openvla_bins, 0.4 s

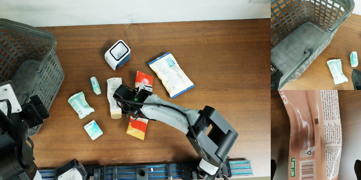R 24 86 887, 5 14 99, 97 21 -8, 97. L -318 38 569, -32 -44 84, 91 -38 15, 89. Camera 919, 0 -36 -93

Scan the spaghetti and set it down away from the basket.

127 132 144 128 129 130 255 128 128 128 128 128 128 237
